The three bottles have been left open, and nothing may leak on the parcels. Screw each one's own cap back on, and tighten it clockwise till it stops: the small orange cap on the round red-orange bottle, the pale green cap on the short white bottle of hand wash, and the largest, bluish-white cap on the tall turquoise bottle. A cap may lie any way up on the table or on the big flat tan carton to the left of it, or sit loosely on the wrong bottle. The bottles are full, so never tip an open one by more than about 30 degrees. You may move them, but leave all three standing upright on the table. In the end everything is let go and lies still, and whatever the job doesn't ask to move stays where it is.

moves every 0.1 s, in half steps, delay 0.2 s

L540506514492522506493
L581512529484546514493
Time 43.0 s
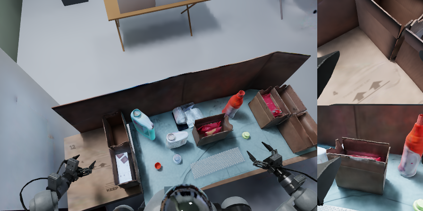C562 R619747321456524586589499546099e598769199 L400756309527561575594501466098e409723170

L612514539480564522495e386412596
L622516540479570524500e382408626
L628522531483574527500
L628522523487574528500
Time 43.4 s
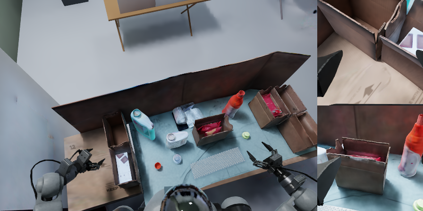C562 R619747321456524586589499546099e598769199 L418758315542572555576505435092e394713184

L633522514489574528500
L636522509493574527500
L636524500497574528500
L637524497499574527500
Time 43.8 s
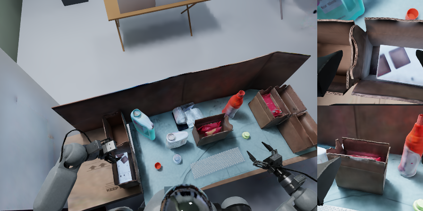C562 R619747321456524586589499546099e598769199 L445763319547585523530509405092e378703218

L636526494502574525500
L633530491504576526500
L628536492507574527500
L625540495512572526500
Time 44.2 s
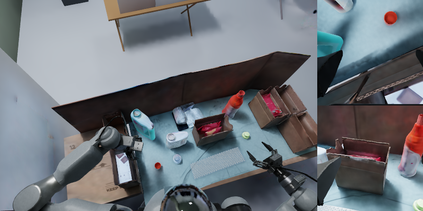C562 R619747321456524586589499546099e598769199 L473768318535594501475510404092e380698259

L622552493514574526500e627450670
L617560493516574525500e650444653
L607572495518572525500
L602582496521568524500
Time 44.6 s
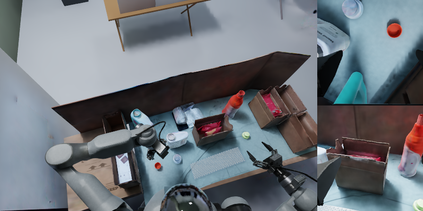C562 R619747321456524586589499546099e598769199 L499778317515599496427508432092e402692296

L595586494522562520500
L586586494521558516500e654508559
L552582499512536509500e601524533
L521578506505516505500
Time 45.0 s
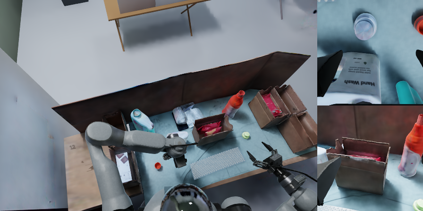C562 R619747321456524586589499546099e598769199 L520794316500600509403502476092e433689317

L502548507
L502516501
hold
hold
